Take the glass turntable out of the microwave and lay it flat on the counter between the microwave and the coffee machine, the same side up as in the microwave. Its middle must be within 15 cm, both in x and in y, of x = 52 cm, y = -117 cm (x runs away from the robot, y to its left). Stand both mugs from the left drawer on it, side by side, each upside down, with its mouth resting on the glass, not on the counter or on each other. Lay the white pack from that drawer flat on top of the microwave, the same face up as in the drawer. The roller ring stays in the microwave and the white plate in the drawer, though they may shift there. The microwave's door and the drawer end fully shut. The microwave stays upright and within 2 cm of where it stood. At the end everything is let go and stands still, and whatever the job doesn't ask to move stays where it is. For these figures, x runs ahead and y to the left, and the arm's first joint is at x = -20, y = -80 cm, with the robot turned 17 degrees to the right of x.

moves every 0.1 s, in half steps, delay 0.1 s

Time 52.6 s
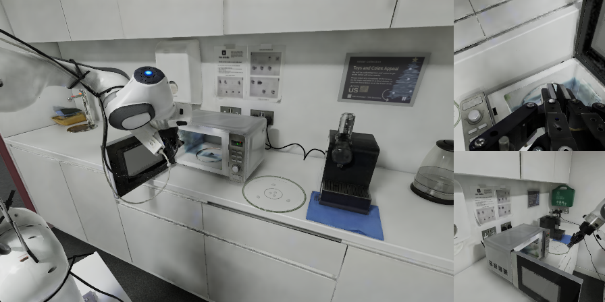C524 R447582443497582556425461553006e375513315

R428478532478486496495
R441482526482488499500
R438484530480488499500
R436486532478488498500
R429484539476486498499
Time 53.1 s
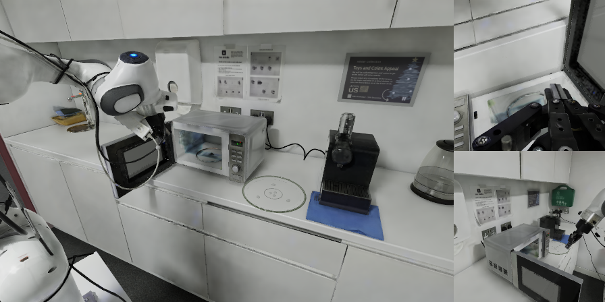C524 R434577448497588547419470551001e373513317

R441490537480488499499
R440490541480488499499
R438492544478488500499
R429490549476486500499
R440492545480488501499
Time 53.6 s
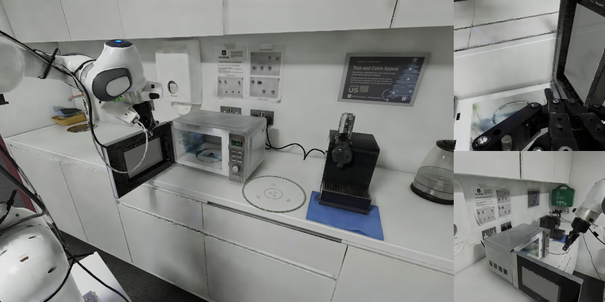C524 R421574454498593538415479548001e373513320

R437492546480488501499
R433492547478488500499
R424490552474486500499
R435492546478488500499
R433498549478484500499
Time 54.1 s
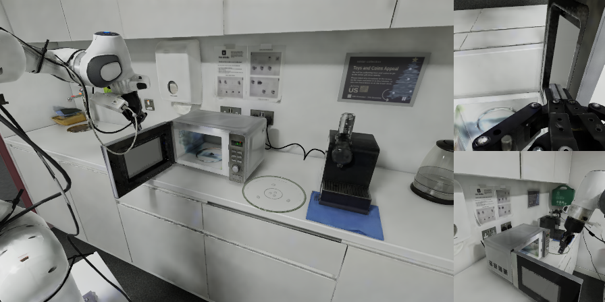C524 R408570461500596527411488544001e376511327

R432504551478482500499
R426508554476480500499
R437510548480484501499
R444512545481484503499
R451514538481484503499
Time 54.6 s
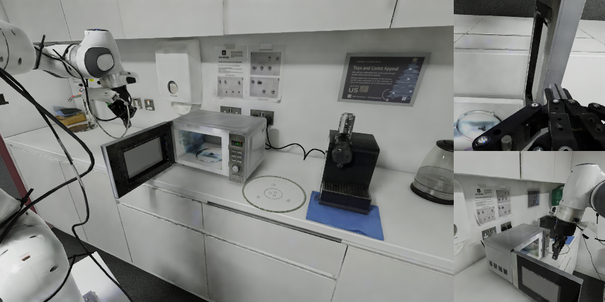C524 R396570468501598518407495535001e381510336

R455514535483486503499
R460512532486488502499
R465512527486490502499
R470510521487490502499
R474510520487492504499
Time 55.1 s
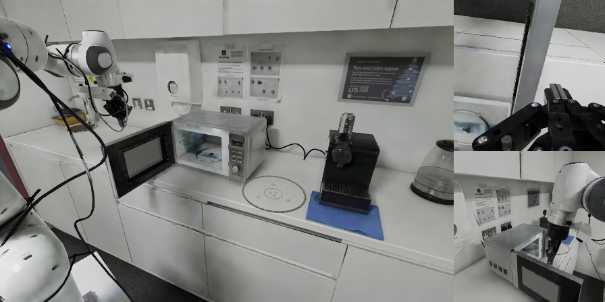C524 R390571472502599513404498529001e385510343

R477510518489492504499
R477512516489494502499
R477512516489494502499
R480512513489494502499
R484510509491496503499
